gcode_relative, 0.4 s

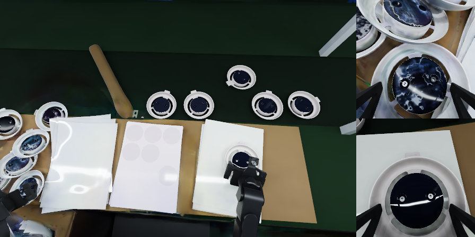R 396 -364 51, 67 -11 -74, -17 -99 -1, 99. L 243 521 58, 46 26 -85, 50 -87 1, 99. Camera 304 -127 816, 35 5 -93, 6 -100 -3

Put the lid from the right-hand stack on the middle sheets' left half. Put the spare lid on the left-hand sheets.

T1 G91 G1 X9.7 Y-1.2 Z-6.4 A0.0 B0.0 C0.0 S99.2
T2 G91 G1 X4.0 Y1.1 Z-7.2 A-0.2 B0.0 C0.1 S99.1
